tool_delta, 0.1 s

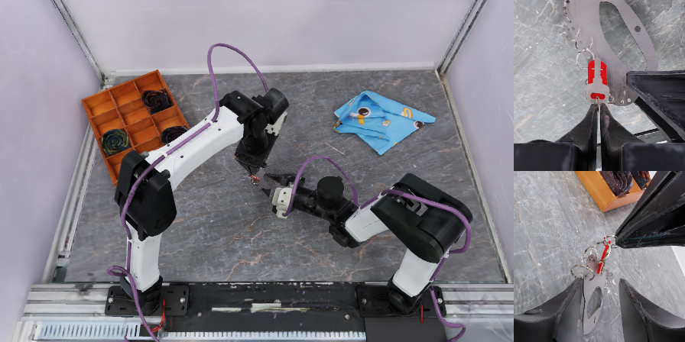R -3 854 438, -90 12 43, 28 -61 74, 36. L -37 818 461, 8 98 19, 90 1 -44, 2. Camera 955, -3 87 49, 100 4 0

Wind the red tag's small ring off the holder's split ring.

R498497500501499501499 L500500500500500500498
